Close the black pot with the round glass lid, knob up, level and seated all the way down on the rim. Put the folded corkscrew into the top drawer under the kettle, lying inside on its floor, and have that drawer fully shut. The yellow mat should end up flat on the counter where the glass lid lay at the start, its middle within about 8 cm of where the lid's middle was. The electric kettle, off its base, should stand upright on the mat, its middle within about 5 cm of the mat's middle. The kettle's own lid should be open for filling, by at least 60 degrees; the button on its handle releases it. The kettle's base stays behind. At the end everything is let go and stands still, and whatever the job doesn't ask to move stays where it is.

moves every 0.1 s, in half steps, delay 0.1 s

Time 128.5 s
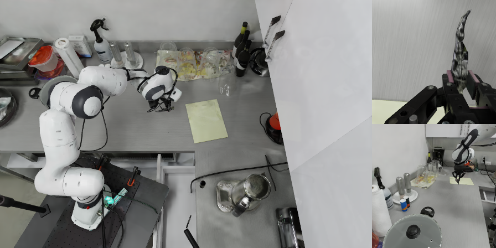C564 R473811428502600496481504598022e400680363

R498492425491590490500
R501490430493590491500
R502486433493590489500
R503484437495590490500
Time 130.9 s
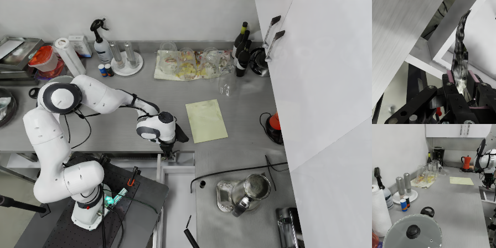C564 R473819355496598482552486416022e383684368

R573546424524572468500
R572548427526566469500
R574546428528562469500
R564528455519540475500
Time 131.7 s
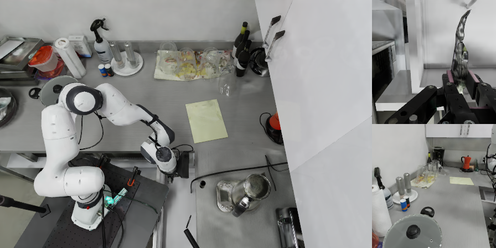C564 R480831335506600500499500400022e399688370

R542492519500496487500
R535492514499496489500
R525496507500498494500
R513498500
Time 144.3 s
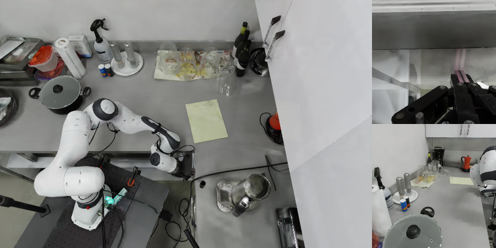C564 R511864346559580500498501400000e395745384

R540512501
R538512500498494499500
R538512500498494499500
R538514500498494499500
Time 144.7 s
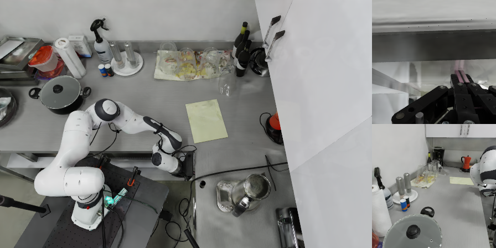C564 R514864346560580500498501400000e397745383

R538514500496494499500
R540512501496494499500e537512492
R540512501496494499500e537512492
R540514501496494501500
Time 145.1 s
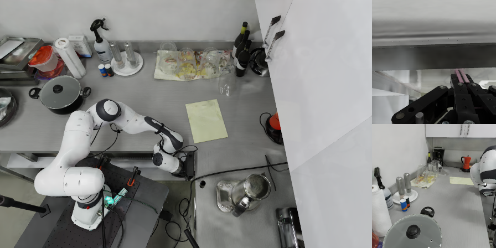C564 R515864346560580500498501400000e399745383

R534514501497494501500
R529514502
R523512502497494501500
R520512503497494501500
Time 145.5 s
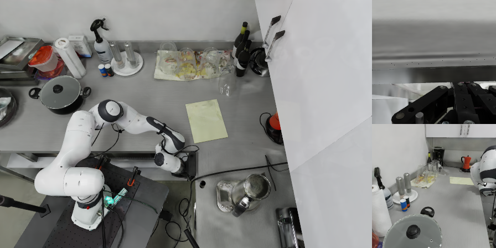C564 R517864346561580500498501400000e401745383

R520512503
R520512503
R520512503
R518512502
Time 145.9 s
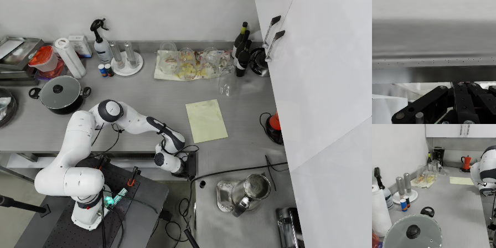C564 R517864346561580500498501400000e401744383

R518512502
R520512503
R489498502500496506500
R458484505500496513500
R428470507500496519500
R397456511501498522500
R378438517501496528500
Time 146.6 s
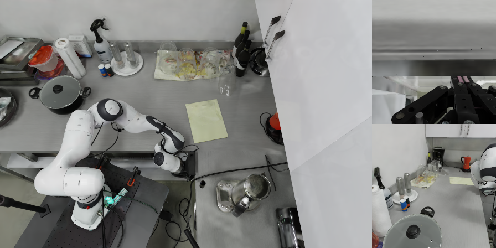C564 R514862345558581499499499400000e400740383

R366424519502492532500
R369402518499488540500
R371384517499486544500
R376372521501484547500
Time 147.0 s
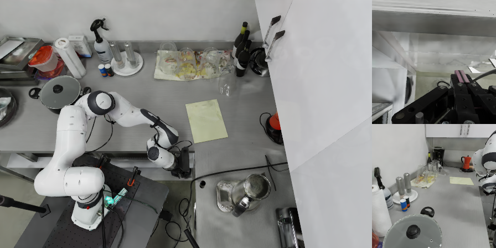C564 R500852346547588497505494400000e397721383

R380364524503482546500
R398372532502468543500
R413382538501454539500e523292354
R434402543500436532514e516336368
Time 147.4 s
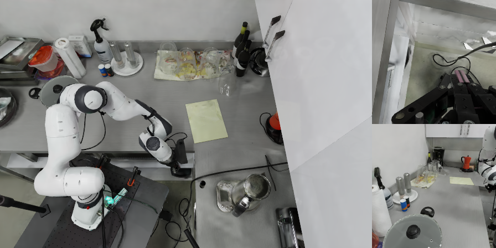C564 R488834348530595497520490403000e398692372

R449420544499426527505
R466436543497414522506
R474446544493406519500
R476454545491400520507
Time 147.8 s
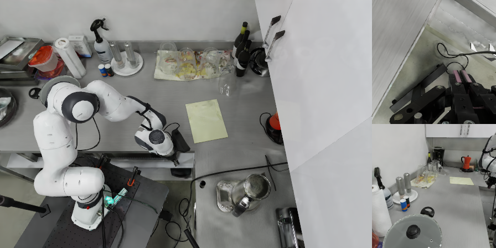C564 R485821354519598502556491418007e400674357

R478458545491398520500
R484460547490396518507
R489460549490394518500
R501460558490392516509
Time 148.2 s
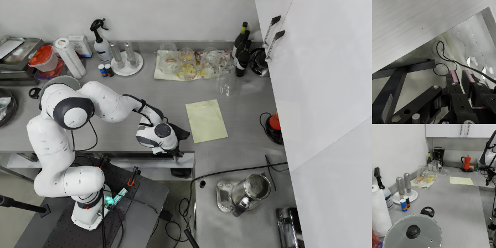C564 R485815360511599503590492457014e399668350

R511460561489392513505
R525464568490390509510
R534470573489388507506
R555480585490386503513
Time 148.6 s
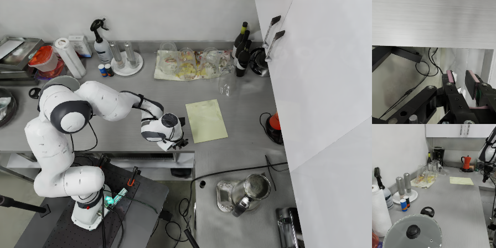C564 R488808369506600503599493512025e401666347

R573490595492386499508
R587500602491384497515
R597512605489384494508
R601528607486382491515
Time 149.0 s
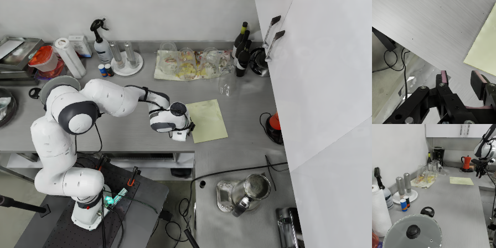C564 R501802383509599508576488564040e406668348

R602544609484382490508
R601564611481382489515
R601578613479384488511
R600592615477384486514
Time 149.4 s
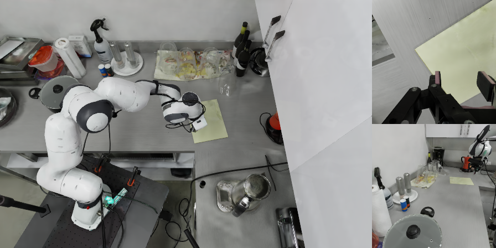C564 R518801399514598512526484595055e416676353

R599604617477384486508
R597612618477384486513
R595618617477386486507
R570634596480410491508
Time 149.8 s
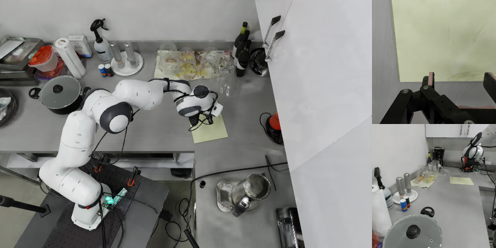C564 R535806415520597515467492594070e428690358

R547650573484434497500
R515656548486460504500
R494656530487476506500
R479626518489486509500
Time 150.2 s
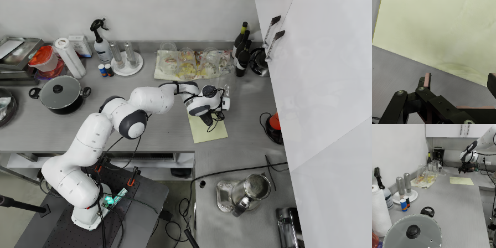C564 R545815424521596518440498580075e438706360

R471596515490492509500
R470570513491494507500
R467558510493496508500
R464556507492496510500
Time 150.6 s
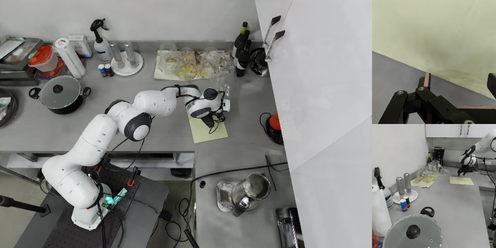C564 R547824426521596517437500578075e440714361

R463560502492496510500
R468556502493496508500
R478542501494498506500
R489522501
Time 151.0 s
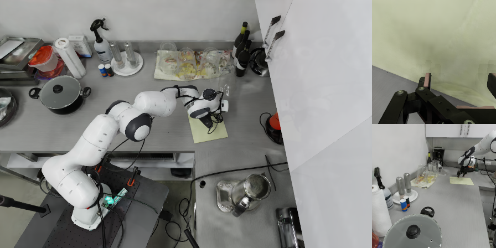C564 R543830427518597515435500576075e441716362

hold
R502492501
R503490499
R501492496
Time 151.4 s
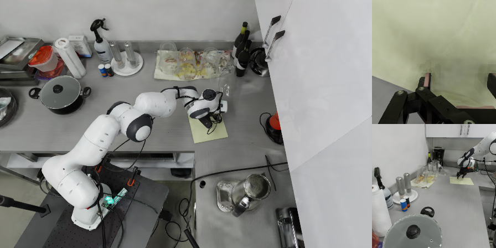C564 R542832427517598515435500576075e441718362

R500496494
R498498495
R497498497
R497498497
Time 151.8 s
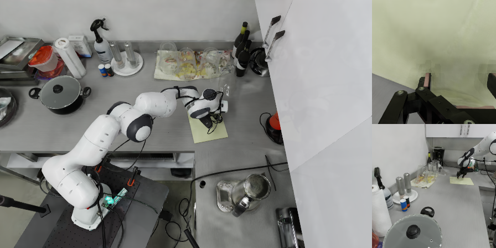C564 R543831427517598514435500576075e441718362

R496498499
R496498499
R496498499
R496498499
R496498499
R496498499
R496498499
R496498499
R497504497
R497514497
R499522497
R500528500
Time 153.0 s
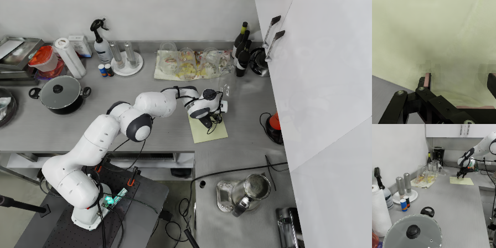C564 R542832426516598514436500576075e441718362

R503528503
R506526506
R508526507
R507524509
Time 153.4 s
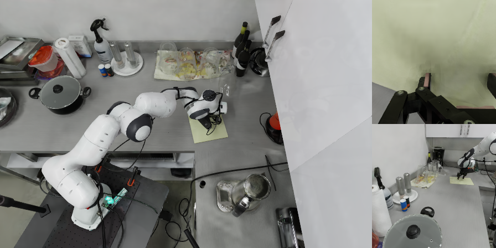C564 R542834425516598513436500577075e441718362

R493524508
R478526507
R447526505
R419526502
R407530500
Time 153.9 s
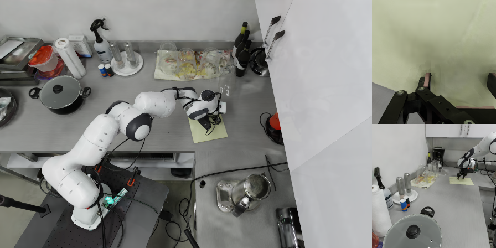C564 R540834426517598513436501576075e440717363

R390530494
R383524489
R375532482e448438516
R351532484e437428518
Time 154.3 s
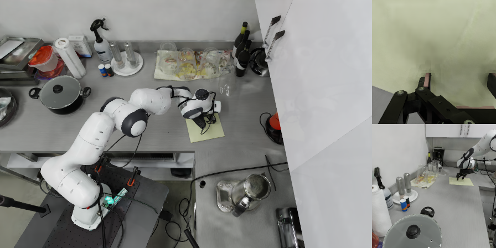C564 R533833426518598513435502576076e436712364

R338530484
R357534480e442440514
R360538481e444444515
R358532483
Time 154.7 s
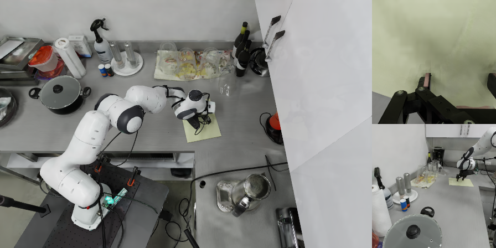C564 R524834426518597514437501577076e431706365

R372534479498496506500
R382530474
R393526473
R388526474e461466501
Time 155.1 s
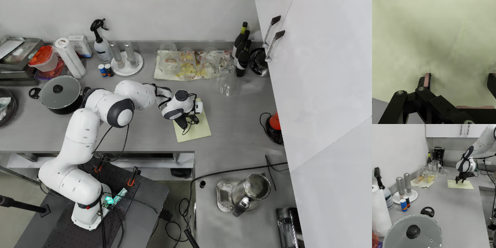C564 R508834426517598513436501577076e423698367

R370524472
R375528476
R371532476e453472507
R353532472e443468506
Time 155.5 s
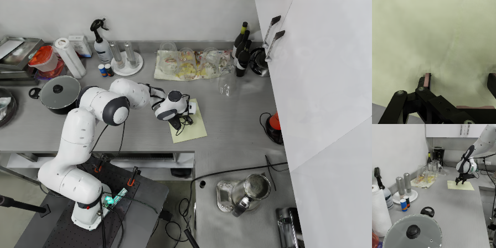C564 R498834425517598514436500577076e419694367

R361530475
R375534476
R386530475
R389534472497502503500e462488506
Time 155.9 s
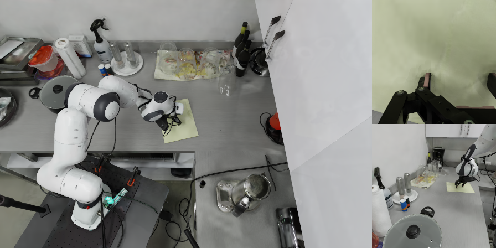C564 R481834424517598514435500576076e411689367

R368532471
R367530475
R383524478e451488506
R379526475
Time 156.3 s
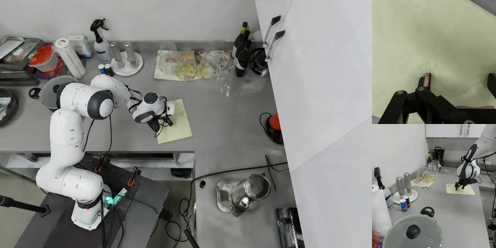C564 R467834422516598514434500575076e406685366

R383524478
R396526481
R402520483
R402520483
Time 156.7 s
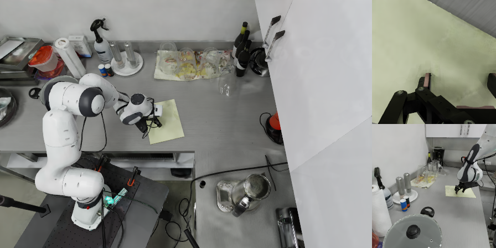C564 R451834420515598513434500575076e398682365

R406514484499504502500e451496502
R391512485
R388512487
R401512491
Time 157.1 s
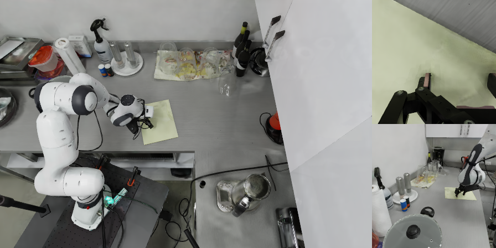C564 R438834418515598513434500575076e391680364

R408516491499506502500
R412514493
R415516494
R411516495
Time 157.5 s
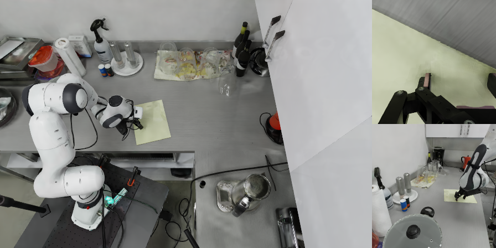C564 R423834417514598512434500575076e383678363

R406510495
R410510496
R406508495
R406510497
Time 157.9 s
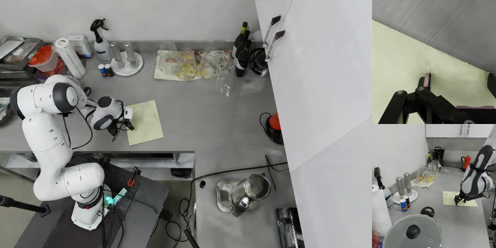C564 R410834415514598512434500575076e374677361

R413508500
R411510501499504502500
R413508502
R418510503
